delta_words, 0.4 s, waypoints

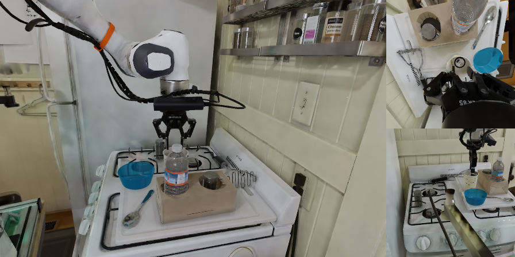R -45 288 650, 4 100 -2, -99 3 -12, 41. Camera 492, 2 32 95, 100 -6 0

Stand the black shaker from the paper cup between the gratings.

R right 3 up 12 away 9 tipaway 1 ccw 2 tipleft 2 open 1
